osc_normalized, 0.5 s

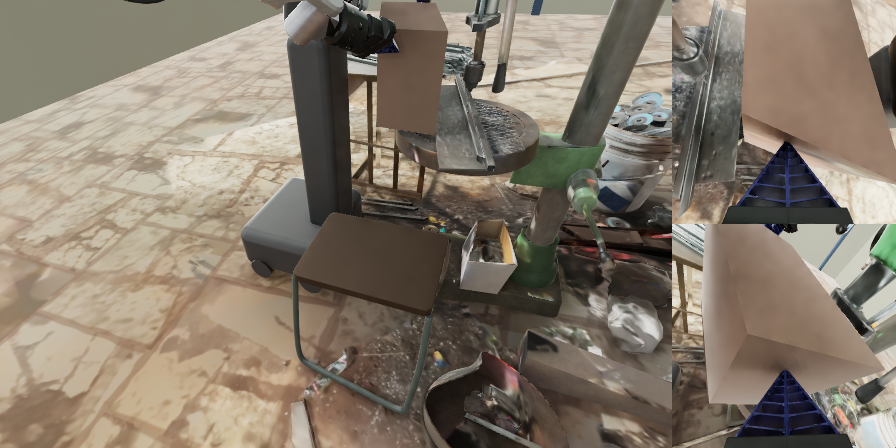R 215 -112 242, 34 86 -38, 85 -11 51, 0. L 195 198 270, -6 -68 -73, -92 -24 30, 0. Camera 490 -1086 498, -34 69 -64, 91 40 -6

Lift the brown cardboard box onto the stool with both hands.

[-0.001, -0.174, 0.002, -0.040, 0.003, -0.030, 1.00, -0.005, -0.167, 0.018, -0.094, -0.055, -0.057, 1.00]
